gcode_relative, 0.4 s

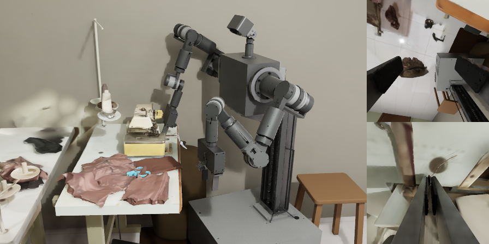R 357 -279 25, 33 -6 -94, 20 98 0, 3. L 379 415 87, 1 1 -100, 2 -100 -1, 86. Camera 950 1679 845, -32 -88 -34, -94 34 0

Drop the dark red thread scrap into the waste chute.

T1 G91 G1 X-6.0 Y1.8 Z10.3 A0.0 B0.0 C0.0 S1.4
